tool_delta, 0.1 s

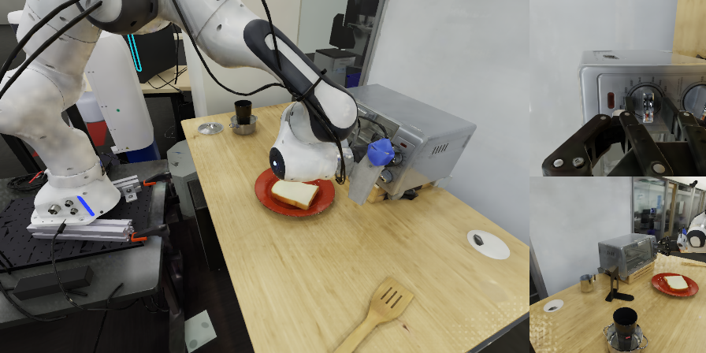R 336 372 549, 91 20 36, -18 98 -8, 34. Camera 550, 0 62 78, 100 0 0

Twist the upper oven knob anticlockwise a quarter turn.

R501501500500501499499
